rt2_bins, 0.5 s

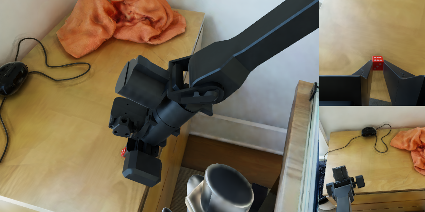R 421 169 38, 51 19 -84, 35 -94 0, 11. Camera 236 430 503, 29 -62 -73, -91 -42 0

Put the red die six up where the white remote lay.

0 127 150 126 143 92 140 255
